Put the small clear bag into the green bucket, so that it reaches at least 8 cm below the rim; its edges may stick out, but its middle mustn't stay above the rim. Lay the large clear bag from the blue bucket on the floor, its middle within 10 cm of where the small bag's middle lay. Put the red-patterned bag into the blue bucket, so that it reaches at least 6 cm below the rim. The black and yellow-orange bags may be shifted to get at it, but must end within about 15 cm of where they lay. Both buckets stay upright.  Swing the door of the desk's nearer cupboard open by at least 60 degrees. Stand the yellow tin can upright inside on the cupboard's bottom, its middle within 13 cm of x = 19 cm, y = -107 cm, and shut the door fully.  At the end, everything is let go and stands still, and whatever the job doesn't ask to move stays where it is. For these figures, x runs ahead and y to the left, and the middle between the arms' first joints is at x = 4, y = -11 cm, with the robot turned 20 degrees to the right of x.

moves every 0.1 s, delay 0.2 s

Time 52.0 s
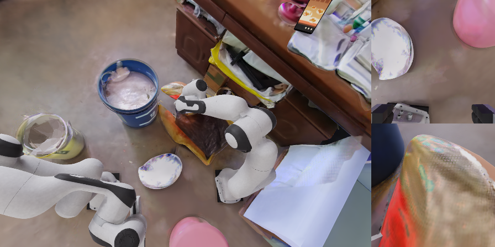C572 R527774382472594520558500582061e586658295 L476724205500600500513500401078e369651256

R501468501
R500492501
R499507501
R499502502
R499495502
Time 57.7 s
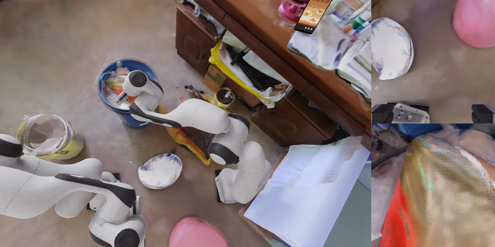C572 R450731361471593522561500579066e565664287 L476724205500600500513500401078e369651256

R501498499
hold
hold
hold
hold
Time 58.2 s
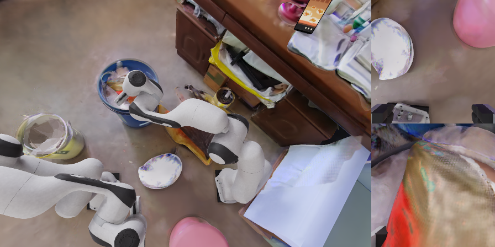C572 R450730361471593522560500580077e565664287 L476724205500600500513500401078e369651256

R506479496501500502500
R511458492502500503500
R519444486504500505500
R522448483504500506500
R523456483505500508500
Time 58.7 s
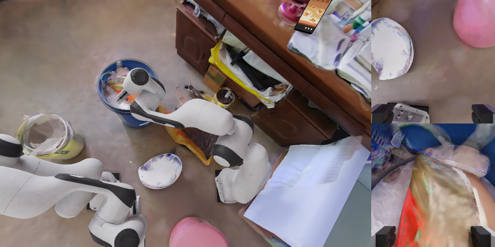C572 R454714359467591525560500580077e570658282 L476724205500600500513500401078e369651256

R524456483506500508500
R514474488504500505500
R505494494
R497508502
R498503504
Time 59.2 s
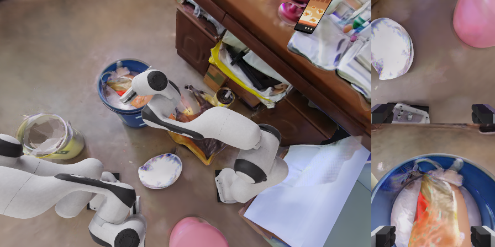C572 R462697352458585532560500580077e582646271 L476724205500600500513500401078e369651256

R500497500
R500498499
hold
hold
hold
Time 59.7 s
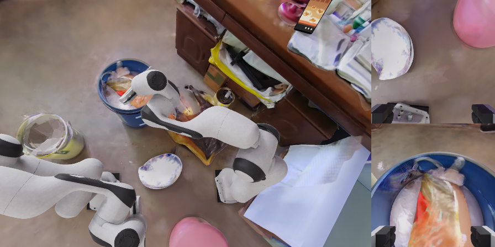C572 R462698352458585532560500580077e582647272 L476724205500600500513500401078e369651256

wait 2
R502498501e501499500
R509491504500503501500e506497497
R520481508500507503500e514492492
R532471509500510504500e522488486
R541466509500512504500e527486480
R548463508500514505500e528485473
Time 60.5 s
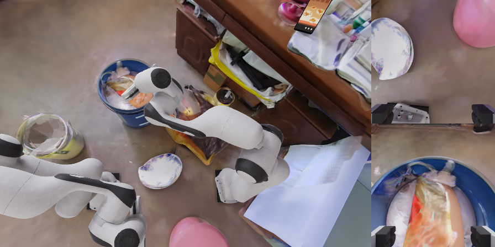C572 R467692355458584535566502575077e585645270 L476724205500600500513500401078e369651256

R555461506501517505500e528486465
R560462502503519505500e527488456
R563468499504521504500e521492449
R566475498505524503500e511497441
R566482495506526502500e500503436
